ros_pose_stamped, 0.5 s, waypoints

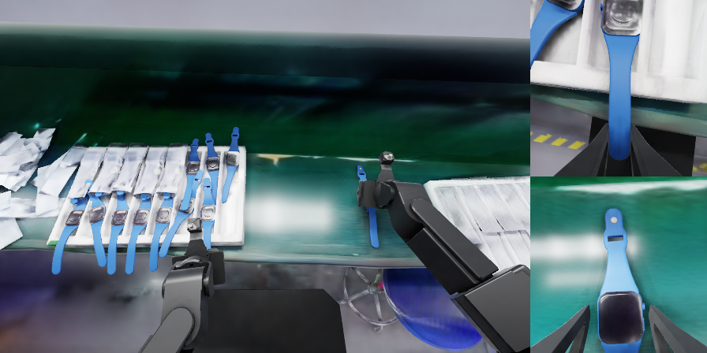R 505 -279 23, 45 -2 -89, -8 -100 -2, 56. L 333 156 36, 44 5 -89, 11 -99 0, 19. Base. Camera 220 24 625, 50 -1 -87, -1 -100 1
right_pose: {position: {x: 0.5054, y: -0.2791, z: 0.0234}, orientation: {x: 0.972, y: -0.041, z: 0.230, w: 0.002}}
right_gripper: {position: 0.0563}
left_pose: {position: {x: 0.3326, y: 0.1564, z: 0.0361}, orientation: {x: -0.972, y: -0.053, z: -0.230, w: 0.014}}
left_gripper: {position: 0.0189}
base: {forward: 0.0000, left: 0.0000, turn_left: 0.000}

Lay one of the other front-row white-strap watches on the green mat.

right_pose: {position: {x: 0.5026, y: -0.2136, z: 0.1098}, orientation: {x: 0.957, y: -0.065, z: 0.235, w: -0.159}}
right_gripper: {position: 0.0724}
left_pose: {position: {x: 0.3483, y: 0.1170, z: 0.1105}, orientation: {x: -0.931, y: -0.108, z: -0.220, w: -0.269}}
left_gripper: {position: 0.0000}
base: {forward: 0.0000, left: 0.0001, turn_left: 0.000}
